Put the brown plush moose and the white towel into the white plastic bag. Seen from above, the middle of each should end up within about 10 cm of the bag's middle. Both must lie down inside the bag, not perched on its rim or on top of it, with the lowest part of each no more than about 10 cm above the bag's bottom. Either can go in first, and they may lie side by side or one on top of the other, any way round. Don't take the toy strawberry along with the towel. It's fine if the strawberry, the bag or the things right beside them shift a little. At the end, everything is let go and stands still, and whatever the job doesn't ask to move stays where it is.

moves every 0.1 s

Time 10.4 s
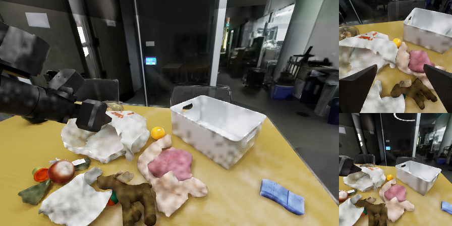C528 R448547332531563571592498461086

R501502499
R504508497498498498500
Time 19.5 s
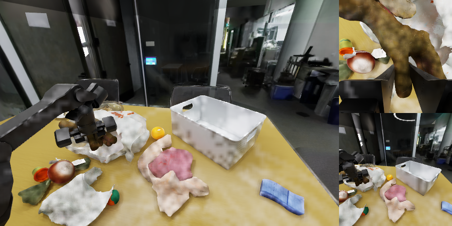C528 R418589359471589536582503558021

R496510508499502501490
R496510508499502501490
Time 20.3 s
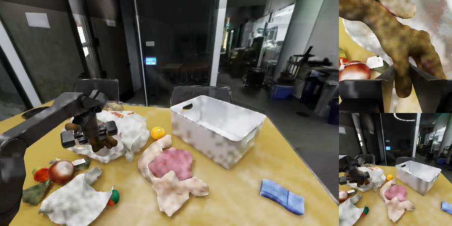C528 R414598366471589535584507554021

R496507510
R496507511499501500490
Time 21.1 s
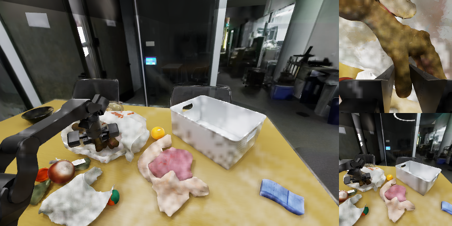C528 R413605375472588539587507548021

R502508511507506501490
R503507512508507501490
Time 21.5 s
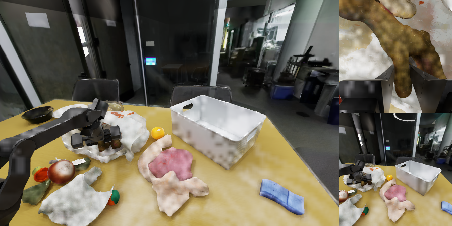C528 R414608380475583550592504540021

R506506512504511495490
R506504510503510495490
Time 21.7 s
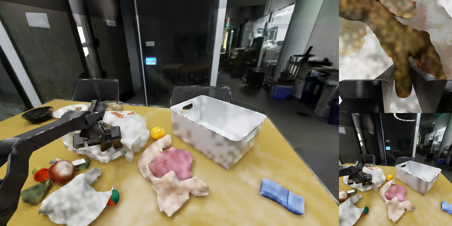C528 R415609381481583553594500534021

R506505510503510495490
R508505511503512494490
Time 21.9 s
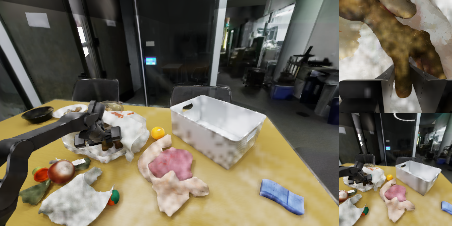C528 R417611384489582556596495526021

R508504509502512494490
R507505509502512494490
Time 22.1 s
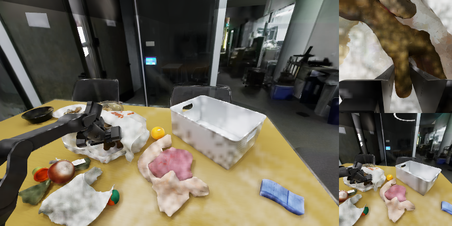C528 R418611386498581558598490517021

R508505510503512494490
R508505509502511494490
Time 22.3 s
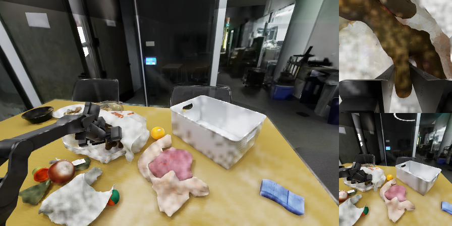C528 R420612388507580560598485509021

R506505507501509496490
R506503506501508496490
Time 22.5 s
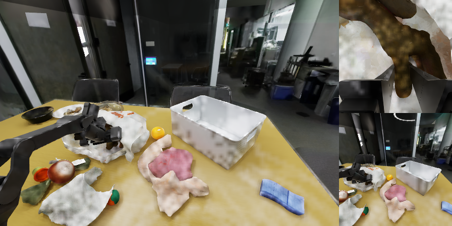C528 R421613389512579560598482503021

R505503506502507496490
R505503505502507496490
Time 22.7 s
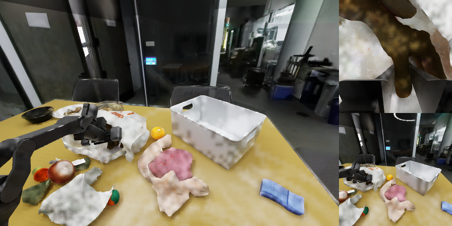C528 R422613390517578560598479498021

R503503504501506497490
R502502503500504498490
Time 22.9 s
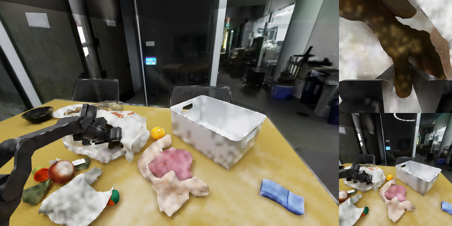C528 R422614391521577560597477494021

R501502502500502499524
R500501500500500500524
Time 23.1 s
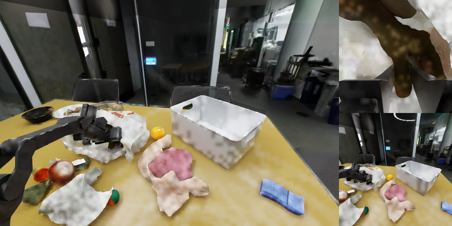C528 R423614391522577560597477493032

R500501500500500500522
hold
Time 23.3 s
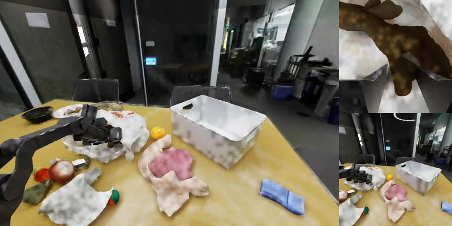C528 R423614391522577560597477493046

hold
hold
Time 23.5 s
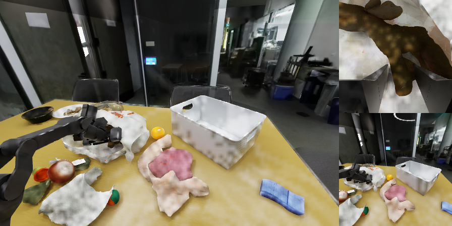C528 R423614391522577560597477493044

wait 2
R500495497
R498490493
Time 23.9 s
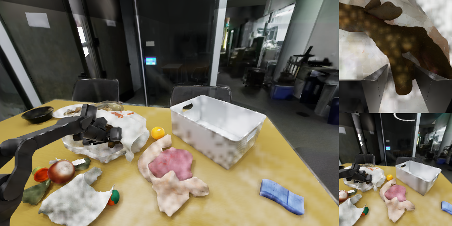C528 R423613390522577560597477493044

R497488491
R496488491
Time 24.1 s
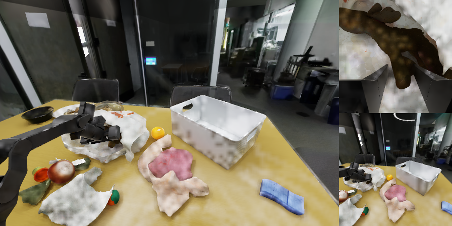C528 R422611389522577560597477493044

R496489491
R497488492
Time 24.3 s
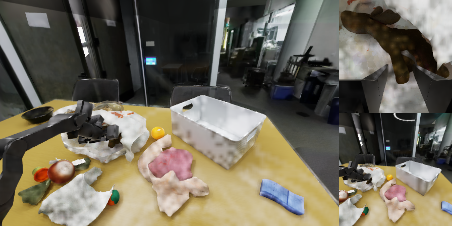C528 R421608387522577560597477493044

R497488492500500500508
R497488492500500500508
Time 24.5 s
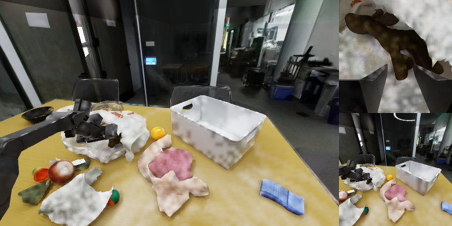C528 R421606386522577560597477493050

R496488491500500500505
R497489491
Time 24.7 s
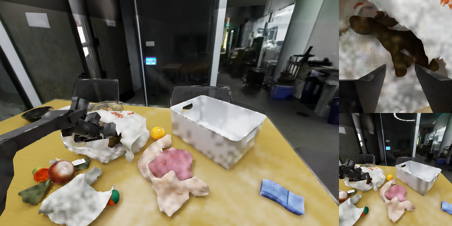C528 R420603384522577560597477493053

R497488492
R498492495
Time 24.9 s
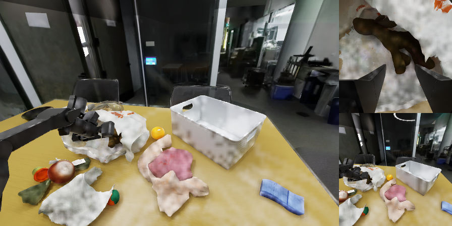C528 R420601383522577560597477493053

R498491495500500500517
R497490493500500500517
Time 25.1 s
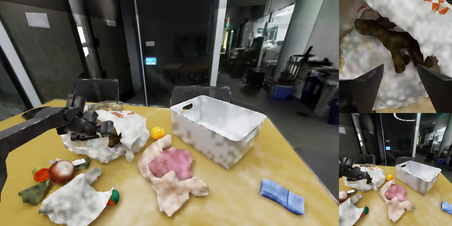C528 R419600382523577560597477493067

R497488491500500500508
R497487492
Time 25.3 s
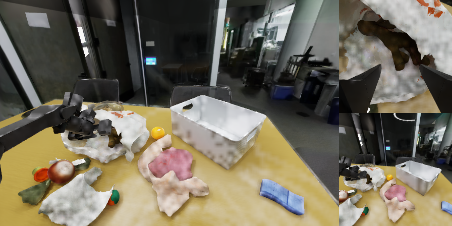C528 R419598380523577560597477493070

R498492494
R499497498
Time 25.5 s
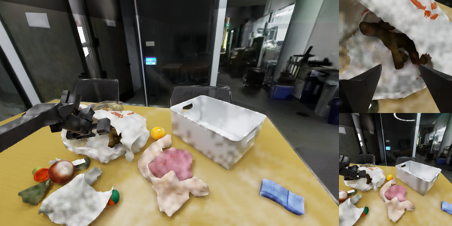C528 R418595379523577560597477493069

hold
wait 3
R500500497498500501500
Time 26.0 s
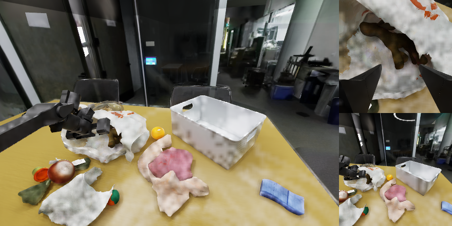C528 R418595379523577560597477493069

R501501488495499502500
R503501477492499503500
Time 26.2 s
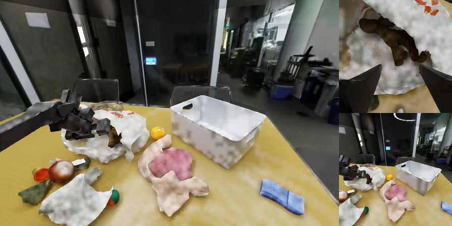C528 R419595377522579558597477494069

R504501466489500505500
R504500457486500507500
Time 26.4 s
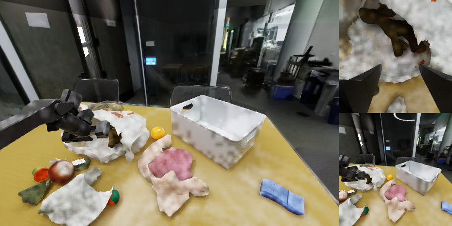C528 R420595369518585550598481496069

R504500450483500508500
R502497447483501509500
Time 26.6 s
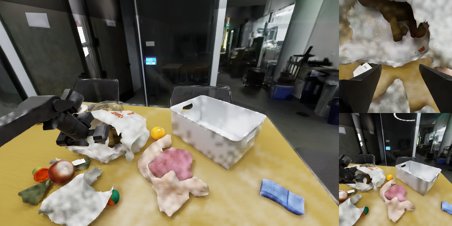C528 R420595358513591539599487497069

R500495446484502509500
R498494449485502508500
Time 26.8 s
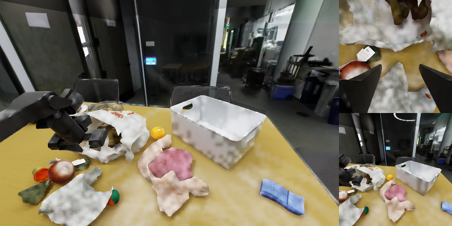C528 R421594350509594531600491497069

R497493454487502508500
R497494464491501506500
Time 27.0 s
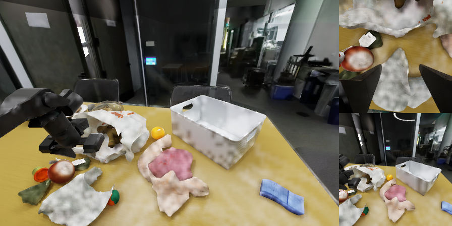C528 R420592339503598521600497496069

R498496479495501504500
R499499492498500502500
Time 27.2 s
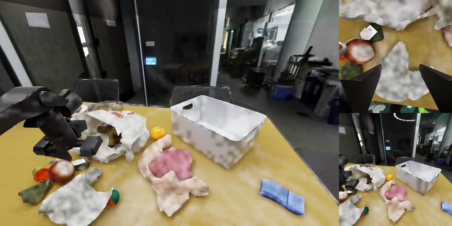C528 R420591336501598518600499495069

hold
hold
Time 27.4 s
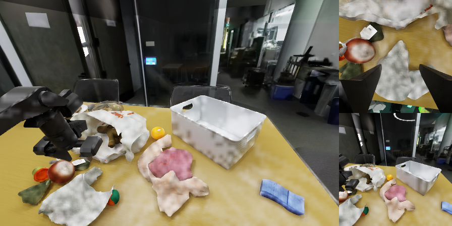C528 R420591335501598518600500495069

hold
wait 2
R499506499498500500515
